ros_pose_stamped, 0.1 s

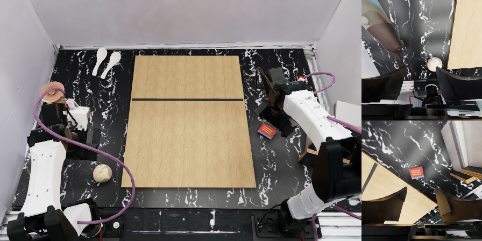R 309 -288 108, 28 -36 -89, -75 -66 3, 80. L 199 343 103, 41 -3 -91, -8 -100 0, 86. Camera -185 28 953, 51 0 -86, 0 -100 0
right_pose: {position: {x: 0.3089, y: -0.2881, z: 0.1084}, orientation: {x: 0.887, y: -0.397, z: 0.206, w: 0.110}}
right_gripper: {position: 0.0799}
left_pose: {position: {x: 0.1992, y: 0.3426, z: 0.1029}, orientation: {x: 0.977, y: -0.041, z: 0.209, w: 0.009}}
left_gripper: {position: 0.0864}

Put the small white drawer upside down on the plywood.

right_pose: {position: {x: 0.2981, y: -0.2976, z: 0.1566}, orientation: {x: 0.850, y: -0.449, z: 0.232, w: 0.148}}
right_gripper: {position: 0.0798}
left_pose: {position: {x: 0.2369, y: 0.3687, z: 0.1238}, orientation: {x: 0.969, y: 0.000, z: 0.246, w: 0.002}}
